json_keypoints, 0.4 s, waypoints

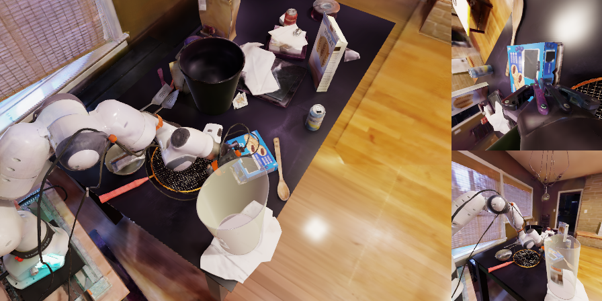R 729 -205 65, 58 -21 -79, -74 26 -62, 12. Camera 236 -654 1174, 37 38 -85, 72 -69 0
{"arm": {"points": [658.7, -180.0, 159.1, 740.5, -209.1, 74.7, 716.8, -200.7, 54.9]}}

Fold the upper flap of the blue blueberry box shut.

{"arm": {"points": [658.8, -180.1, 159.2, 762.2, -216.8, 92.8, 695.1, -192.9, 36.9]}}
